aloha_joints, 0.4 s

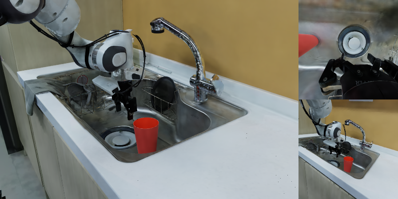R joints 26 56 -4 -77 6 135 19, 683 287 176, 2 3 -100, 0 100 3, 87. Camera 183 -538 663, 56 73 -40, 79 -61 0
[0.446, 0.983, -0.074, -1.346, 0.098, 2.365, 0.329, 1.00]

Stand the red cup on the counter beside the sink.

[0.456, 0.727, -0.136, -1.556, 0.061, 2.265, 0.305, 0.83]
